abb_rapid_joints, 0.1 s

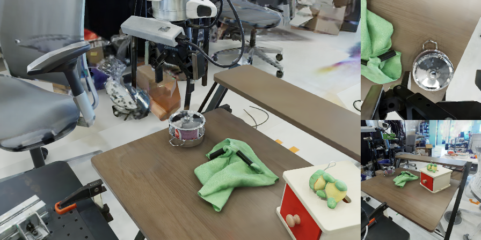R joints 0 25 22 -110 -14 133 8, 585 213 181, 0 -1 -100, -36 93 -1, 88. Camera 205 -400 553, 46 71 -54, 84 -54 0
MoveAbsJ [0.0,24.5,21.5,-110.1,-13.6,132.7,8.2], vmax, fine, tool0;
g_MoveTo 88.2;

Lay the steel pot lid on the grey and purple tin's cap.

MoveAbsJ [-0.1,24.6,21.6,-110.2,-13.3,133.3,7.7], vmax, fine, tool0;
g_MoveTo 88.4;
